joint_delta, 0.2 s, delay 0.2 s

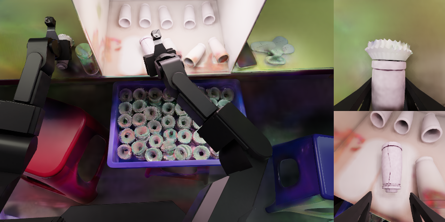R joints -57 34 59 -82 -60 -20 46, 632 -184 71, 73 24 -64, 32 -95 0, 57. L joints 56 -2 -18 47 14 12 -66, 704 162 31, 57 0 -82, 0 -100 1, 47. Camera 107 -176 750, 42 -5 -91, -5 -100 3

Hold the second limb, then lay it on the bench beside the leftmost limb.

R492449510614505557450503 L486492500565498512452515
